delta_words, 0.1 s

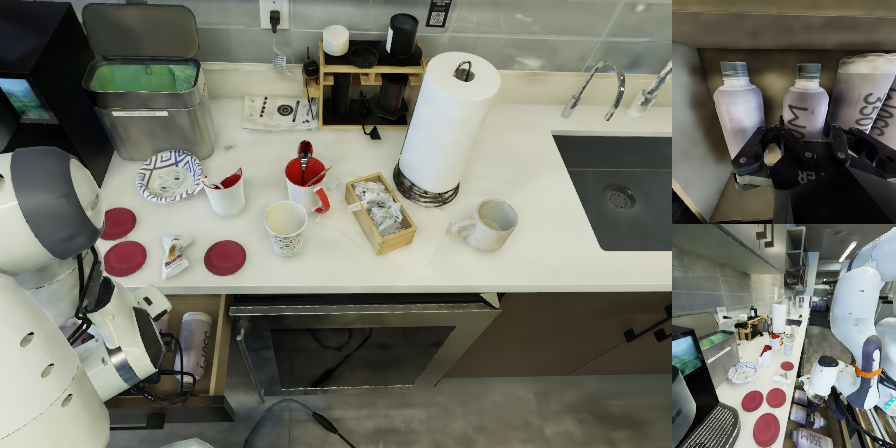R -365 987 322, -6 100 7, -100 -5 -2, 63. Camera 1047, 4 82 56, 100 -5 0

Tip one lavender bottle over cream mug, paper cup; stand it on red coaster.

R right 3 up 62 near 5 tipaway 0 close 40
